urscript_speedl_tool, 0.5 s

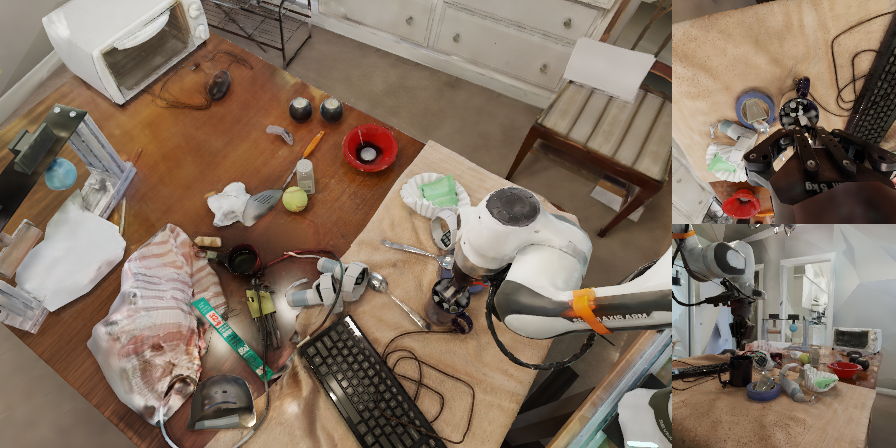R 247 905 322, 0 100 0, -72 0 -70, 16. Camera 1046, 0 89 46, 100 0 0

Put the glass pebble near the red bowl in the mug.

speedl(in_tool([0.002, 0.000, 0.066, 0.00, 0.00, 0.00]), a=5)
rq_move(255)
